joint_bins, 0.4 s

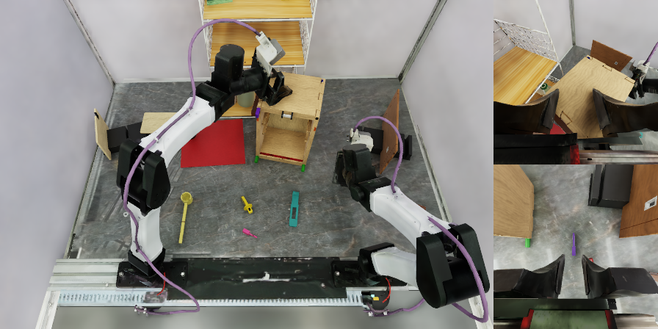R joints 14 67 29 -8 17 15, 290 -267 62, 73 -10 -68, -14 -99 0, 36. L joints -32 112 103 -5 29 10, 457 -67 289, 47 -86 -21, -88 -47 -4, 69. Camera -189 12 955, 50 2 -87, 0 -100 -3

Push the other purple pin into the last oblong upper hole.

127 146 119 155 128 127 110 128 128 128 128 128 128 215
